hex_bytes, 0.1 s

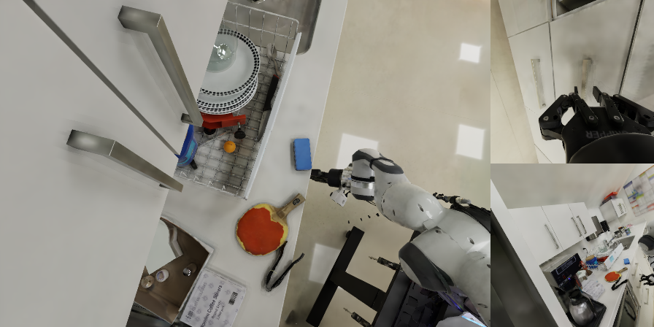R 255 1204 199, -82 55 19, -53 -84 13, 42. Camera 938, 0 98 20, 100 0 0

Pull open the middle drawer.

80280682080080080084C
